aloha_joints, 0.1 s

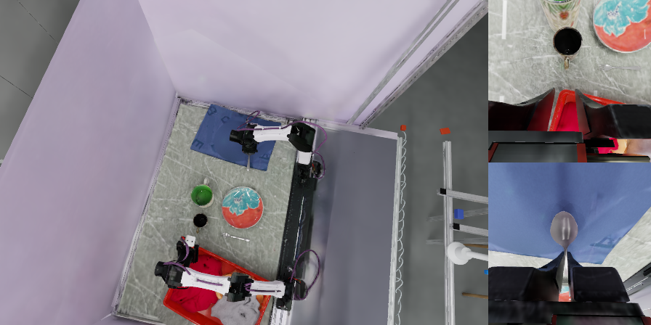R joints -3 101 67 -55 10 80, 303 -316 44, 1 -17 -99, -99 -12 1, 7. L joints 1 142 139 -88 51 92, 473 200 122, 0 -78 -62, -100 0 -1, 44. Camera 238 148 1460, 6 -27 -96, -98 -20 0
[0.019, 2.478, 2.428, -1.544, 0.895, 1.601, 0.50, -0.049, 1.756, 1.169, -0.965, 0.166, 1.396, 0.08]

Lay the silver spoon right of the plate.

[0.019, 2.478, 2.426, -1.544, 0.895, 1.601, 0.50, -0.048, 1.717, 1.197, -1.013, 0.171, 1.406, 0.00]
